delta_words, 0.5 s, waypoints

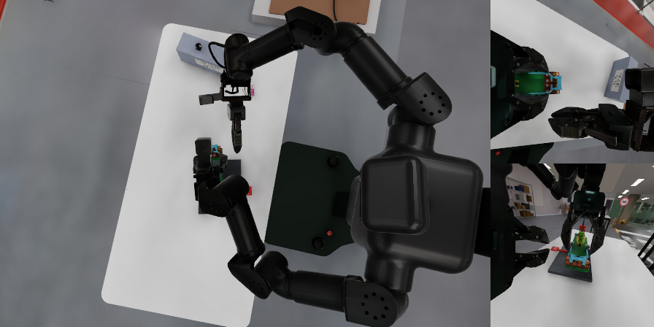R -23 1053 165, 1 48 -88, -18 86 47, 15. L -115 1067 143, 0 88 48, 100 -1 2, 57. Camera 1193, 1 99 11, 100 -1 0

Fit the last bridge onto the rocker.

R right 0 close 1 L down 1 near 12 tipnear 2 close 41
